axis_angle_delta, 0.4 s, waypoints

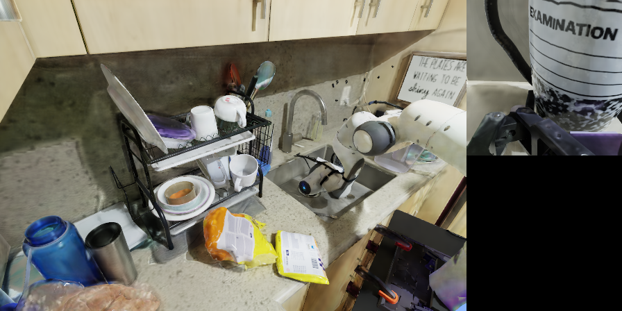R 465 -544 -116, -17 -95 -24, -98 18 -1, 79. Camera 225 609 630, 57 -64 -51, -75 -66 -1

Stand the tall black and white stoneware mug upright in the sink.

position: 0.0 0.3 -0.1; rotation: 0.80 0.60 0.01 0.4; gripper: 8.8
